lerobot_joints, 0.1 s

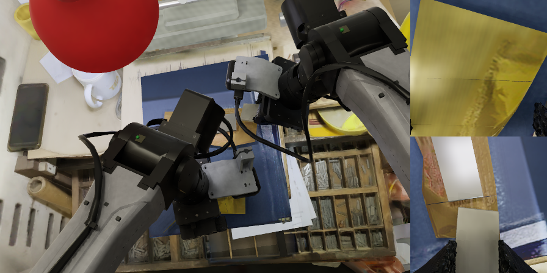R joints 21 124 118 -70 -26 -59, 418 9 162, 5 49 -87, 99 -12 -1, 34. L joints -22 95 76 -68 4 52, 277 105 129, 2 -9 -100, -96 -27 0, 93. Camera 168 10 710, 35 16 -92, 5 -99 -15
{"right_j1.pos": 20.7, "right_j2.pos": 124.1, "right_j3.pos": 118.5, "right_j4.pos": -69.7, "right_j5.pos": -26.3, "right_j6.pos": -59.2, "right_grip.pos": 36, "left_j1.pos": -22.2, "left_j2.pos": 94.6, "left_j3.pos": 76.0, "left_j4.pos": -68.4, "left_j5.pos": 4.1, "left_j6.pos": 51.7, "left_grip.pos": 99}

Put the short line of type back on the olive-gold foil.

{"right_j1.pos": 20.7, "right_j2.pos": 124.1, "right_j3.pos": 118.5, "right_j4.pos": -69.7, "right_j5.pos": -26.3, "right_j6.pos": -59.2, "right_grip.pos": 31, "left_j1.pos": -22.3, "left_j2.pos": 93.8, "left_j3.pos": 79.2, "left_j4.pos": -71.9, "left_j5.pos": 4.0, "left_j6.pos": 51.6, "left_grip.pos": 100}
